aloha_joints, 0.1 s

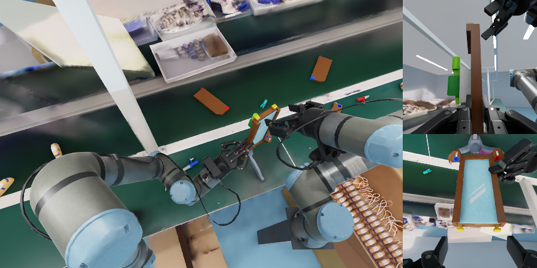R joints 23 -29 -117 -114 41 255, 276 -180 443, 63 40 -66, -54 84 -1, 87. L joints -134 -100 -141 -95 -81 175, 268 -124 267, 52 -74 42, -82 -57 1, 18. Camera -80 39 1008, 46 1 -89, -1 -100 -2
[-2.345, -1.753, -2.453, -1.659, -1.413, 3.052, 0.21, 0.394, -0.507, -2.038, -1.996, 0.714, 4.458, 1.00]

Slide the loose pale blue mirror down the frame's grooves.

[-2.345, -1.753, -2.453, -1.659, -1.413, 3.052, 0.00, 0.187, -0.639, -1.999, -1.862, 0.782, 4.312, 1.00]
